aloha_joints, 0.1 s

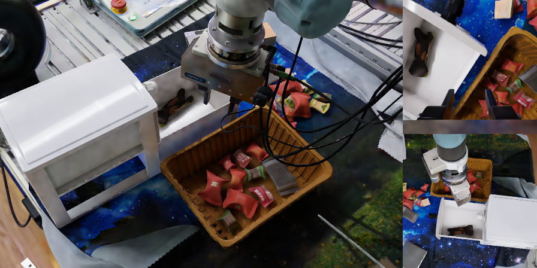R joints -11 -93 106 -108 -88 54, 498 36 134, 9 2 -100, -90 -42 -9, 43. Camera 123 411 724, 46 -40 -79, -65 -76 1
[-0.189, -1.619, 1.851, -1.876, -1.534, 0.950, 0.40]

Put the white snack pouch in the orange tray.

[-0.124, -1.495, 1.686, -1.904, -1.559, 1.480, 0.41]
